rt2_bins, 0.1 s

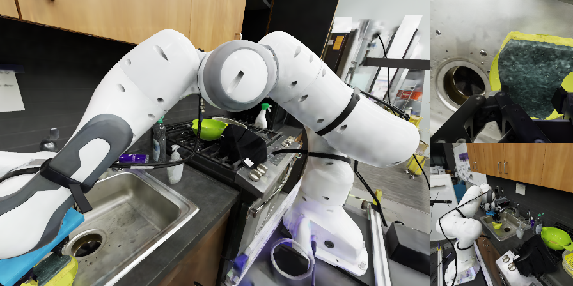R 465 534 86, 6 -17 -98, -32 93 -18, 49. Camera 8 525 585, 55 -75 -38, -77 -63 12

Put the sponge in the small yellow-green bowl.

0 128 128 124 128 128 128 228
